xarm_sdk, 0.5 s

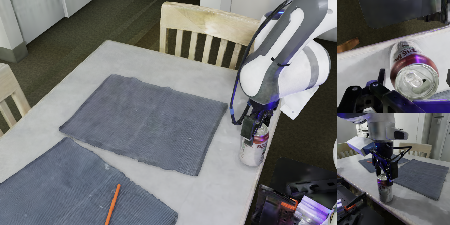R 253 -222 102, -1 2 -100, 26 97 1, 88. Camera 190 504 798, 30 -68 -67, -92 -40 0
arm.set_servo_cartesian([252.8, -221.7, 101.6, 179.3, -1.0, 165.1])
arm.set_gripper_position(845)

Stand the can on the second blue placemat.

arm.set_servo_cartesian([253.0, -225.2, 93.8, 180.2, 0.1, 164.8])
arm.set_gripper_position(616)
